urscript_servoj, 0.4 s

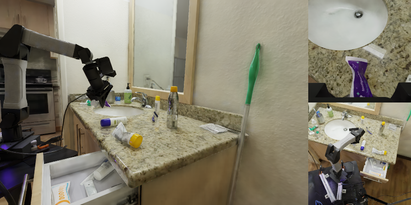R joints 1 94 81 -58 -33 -45, 335 73 88, 26 55 -80, 81 -57 -14, 37. Camera 438 -722 226, 22 96 -15, 98 -22 4
servoj([0.0229, 1.6477, 1.4072, -1.0075, -0.5721, -0.7885])
rq_move(128)

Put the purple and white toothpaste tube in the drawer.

servoj([-0.3373, 1.6596, 1.5302, -1.1057, -0.5708, -0.7170])
rq_move(255)
